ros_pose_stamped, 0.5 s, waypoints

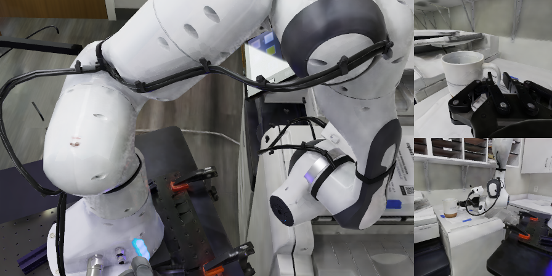R 609 -2 75, 95 26 -15, 27 -96 1, 31. Camera -11 -460 839, 24 63 -74, 93 -36 0
pose: {position: {x: 0.6095, y: -0.0021, z: 0.0749}, orientation: {x: -0.751, y: -0.104, z: -0.646, w: 0.085}}
gripper: {position: 0.0307}

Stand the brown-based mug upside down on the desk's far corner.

pose: {position: {x: 0.6256, y: -0.0043, z: 0.0603}, orientation: {x: -0.743, y: -0.099, z: -0.656, w: 0.084}}
gripper: {position: 0.0306}
